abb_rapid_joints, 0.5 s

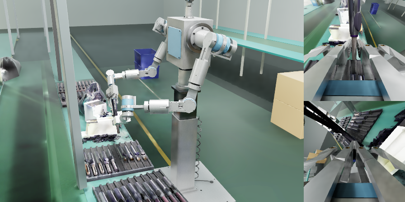R joints 118 -87 -75 -57 53 94 -45, 450 -100 168, 10 84 -53, 54 -50 -68, 0. L joints -109 -86 116 -71 -71 70 81, 461 47 158, -1 -86 -51, -100 1 1, 15. Torso joints 166. Base. Camera 777 1717 920, -29 -89 -34, -95 31 0
T_ROB_R: MoveAbsJ [118.0,-86.7,-74.9,-57.2,53.0,93.8,-45.1], vmax, fine, tool0;
T_ROB_R: g_MoveTo 0.0;
T_ROB_L: MoveAbsJ [-109.2,-85.5,115.7,-71.0,-70.6,69.8,80.6], vmax, fine, tool0;
T_ROB_L: g_MoveTo 15.2;
Set_torso [166.0];
Set_base [0.0,0.0,0.0];

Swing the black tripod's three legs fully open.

T_ROB_R: MoveAbsJ [119.9,-88.6,-75.4,-66.5,51.9,98.9,-35.0], vmax, fine, tool0;
T_ROB_L: MoveAbsJ [-109.2,-85.5,115.7,-71.0,-70.8,69.8,80.6], vmax, fine, tool0;
T_ROB_L: g_MoveTo 0.0;
Set_base [-0.1,0.0,0.0];
